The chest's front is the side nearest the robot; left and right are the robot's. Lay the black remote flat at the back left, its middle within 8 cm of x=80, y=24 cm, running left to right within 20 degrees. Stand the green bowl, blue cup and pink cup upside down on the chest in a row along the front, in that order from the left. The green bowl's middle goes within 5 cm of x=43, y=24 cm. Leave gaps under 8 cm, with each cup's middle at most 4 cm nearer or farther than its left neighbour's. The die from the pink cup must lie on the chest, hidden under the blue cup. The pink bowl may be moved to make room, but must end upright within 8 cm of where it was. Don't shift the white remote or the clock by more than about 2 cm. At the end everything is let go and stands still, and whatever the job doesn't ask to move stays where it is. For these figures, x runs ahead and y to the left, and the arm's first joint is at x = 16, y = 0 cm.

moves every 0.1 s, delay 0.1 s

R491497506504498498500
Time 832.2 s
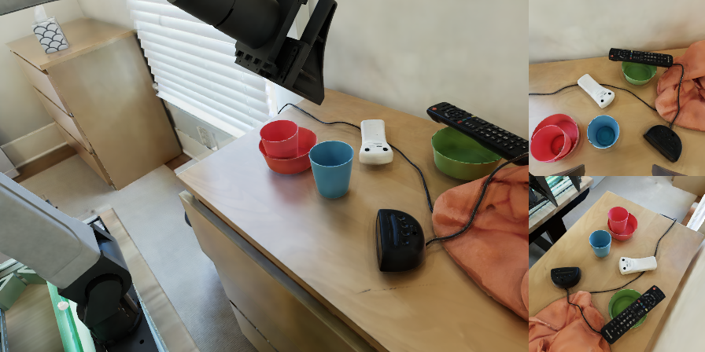C539 R504552363564567538552499415074

R483494511508495496500
R465492520514491494500
R449498526517488495500
R445520528515490498500
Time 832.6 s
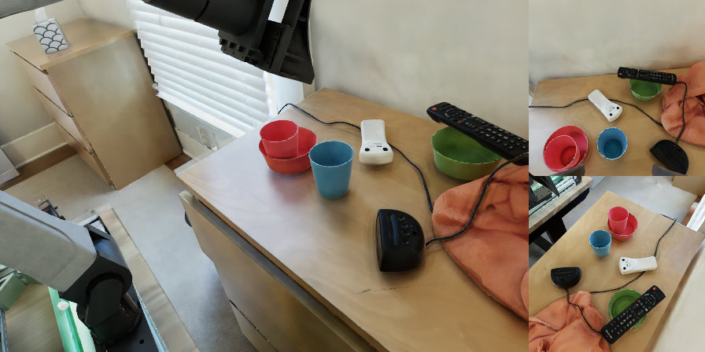C539 R499545367569554549557502418074

R450539526512494500500
R456563523507498504500
R462575518504502506500
R473581515499503507500
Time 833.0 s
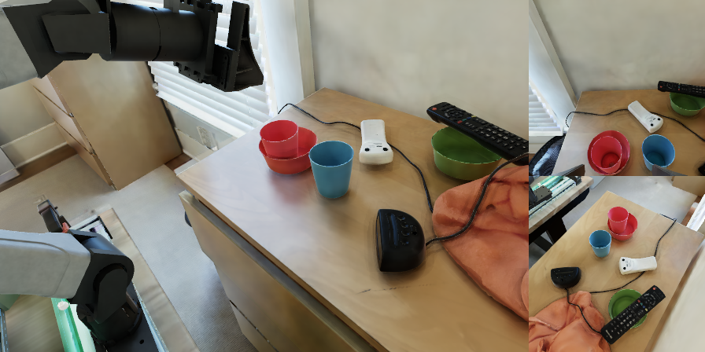C539 R482551380564537567569511428074

R482582513496503506500
R497583511491500503500
R504588510486496502500
R514590507482493502500
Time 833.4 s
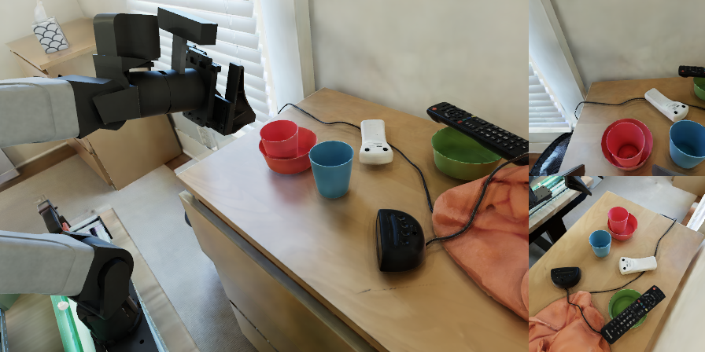C539 R478571388562535570570514430074

R517590507480489501500
R517579507482489501500
R512568508484490501500
R503546502488492502500
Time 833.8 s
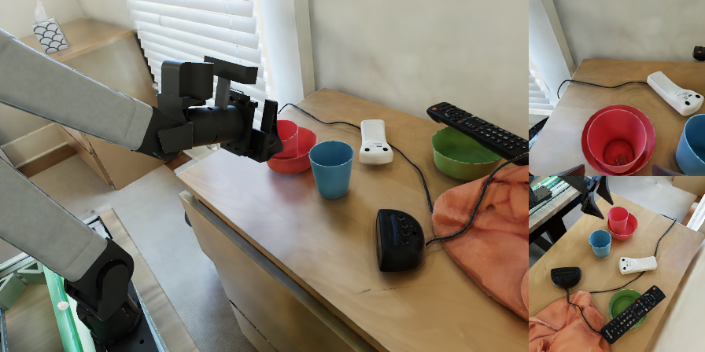C539 R486593394559543569575504434074

R499526498493495502500
R500509499497497500500
R500507499
R499508498
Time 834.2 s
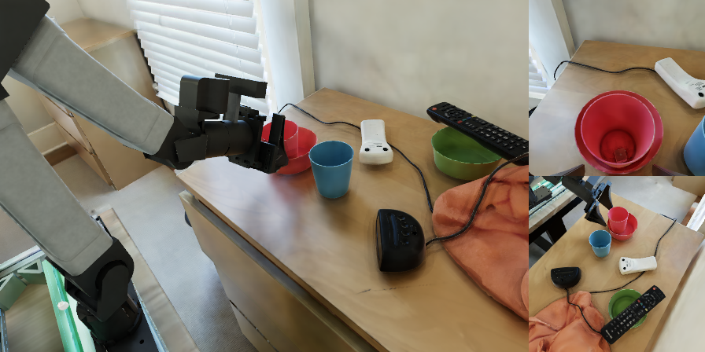C539 R487600395555548568578500437074

R499508498
R500507498
R500505499
R500503499
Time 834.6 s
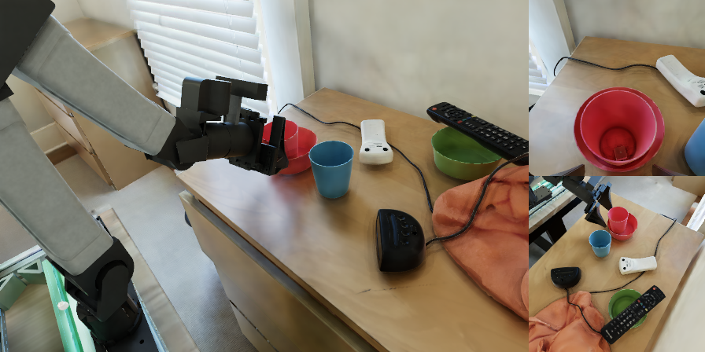C539 R486601394554549568578500438074

hold
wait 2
R500511499
R500521499498500501500
R504525502497500502500
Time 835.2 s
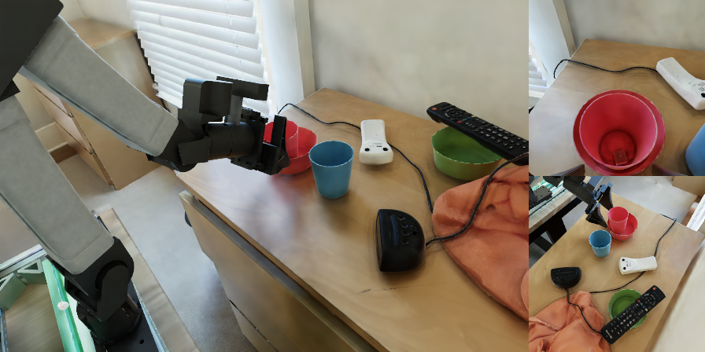C539 R487602396555548569578500438074

R507522506497501502500
R510514511498501502500
R513507516498500502500
R514502518
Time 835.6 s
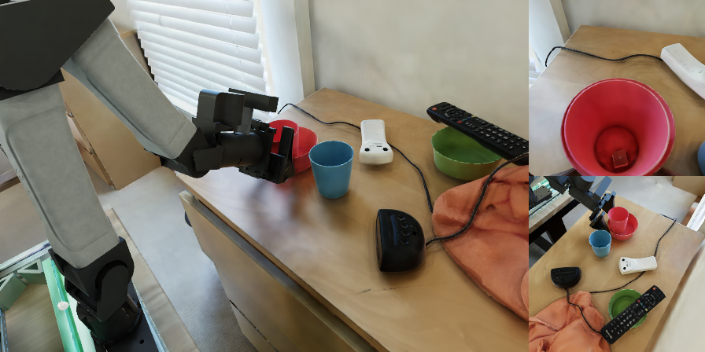C539 R490609398553552567578500438074

R514501518
R513497520501500499500
R514493521503500498500
R509495514
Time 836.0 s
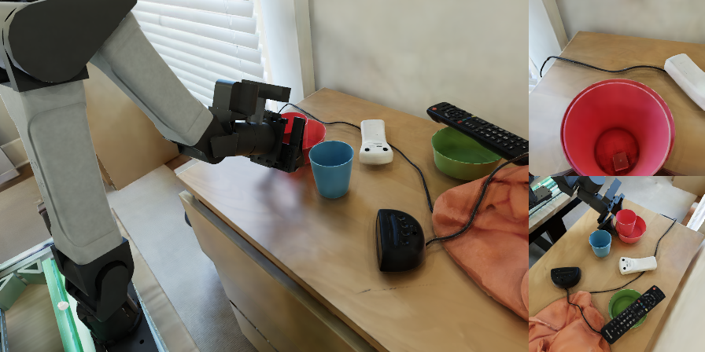C539 R495609404554551567578500438074

R504497507
hold
hold
hold
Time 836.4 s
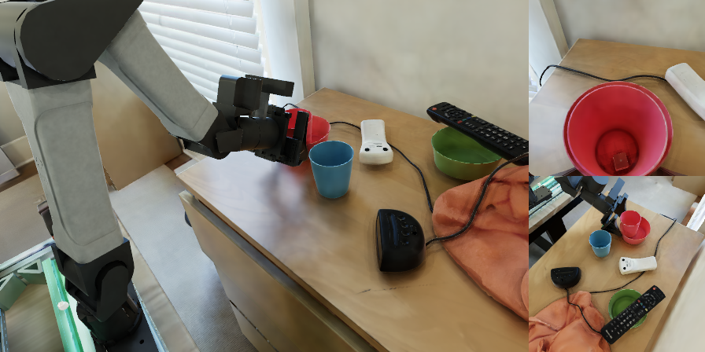C539 R497608407554550568578500438074

R493492491
R485484482
R486452482502500499500
R491423487505500497500
R495407488506500496472
